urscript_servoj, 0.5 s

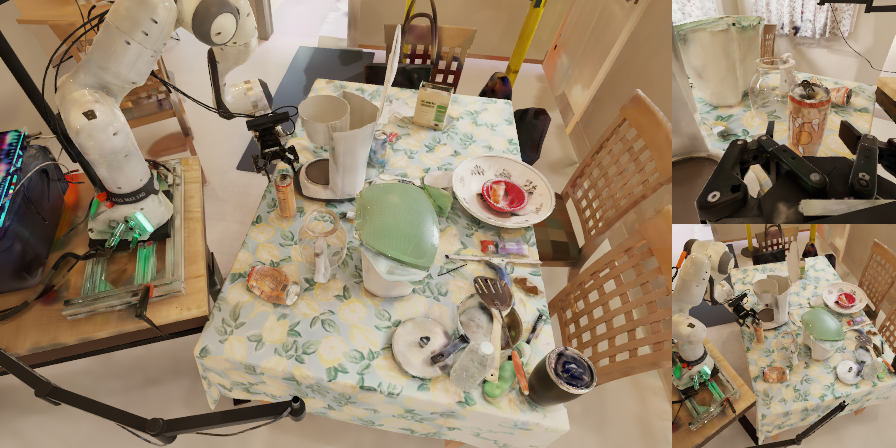R joints 22 48 19 -119 -65 84 -5, 393 69 124, 13 -96 -24, -99 -13 -1, 79. Camera 343 -814 932, 16 62 -77, 97 -24 1
servoj([0.3774, 0.8311, 0.3362, -2.0812, -1.1276, 1.4724, -0.0832])
rq_move(28)

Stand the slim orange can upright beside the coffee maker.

servoj([0.2890, 0.5608, 0.4229, -2.2573, -1.0585, 1.6104, -0.1816])
rq_move(30)
